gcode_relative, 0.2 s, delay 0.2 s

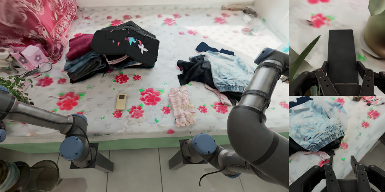R 297 -811 401, 31 -30 -90, -70 -72 0, 43. L 188 1017 30, 45 34 -82, 61 -79 0, 71. Camera -186 -26 992, 55 -2 -84, -4 -100 0

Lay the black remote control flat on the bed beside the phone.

T2 G91 G1 X-2.0 Y-4.6 Z0.3 A0.3 B0.0 C1.7 S60.2
